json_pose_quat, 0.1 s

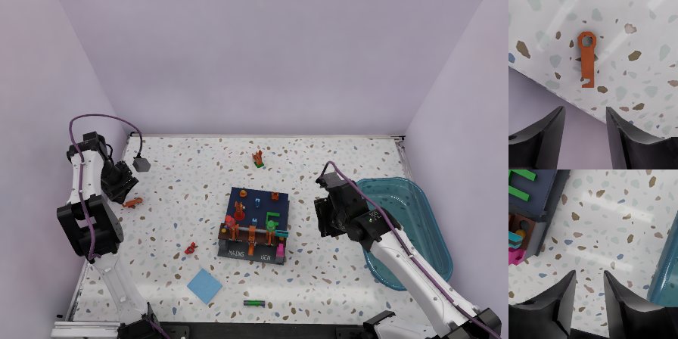R 277 -179 181, 55 18 -82, 30 -95 -1, 29. L 417 479 93, 14 -12 -98, -77 -64 -3, 45. Camera -94 14 996, 56 1 -83, 1 -100 -1
{"right": {"position": [0.277, -0.179, 0.181], "rotation": [0.049, -0.942, -0.145, -0.297], "gripper": 0.029}, "left": {"position": [0.417, 0.479, 0.093], "rotation": [0.027, 0.901, -0.424, 0.089], "gripper": 0.045}}

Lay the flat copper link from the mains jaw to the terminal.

{"right": {"gripper": 0.030}, "left": {"position": [0.413, 0.481, 0.075], "rotation": [0.029, 0.908, -0.412, 0.073]}}
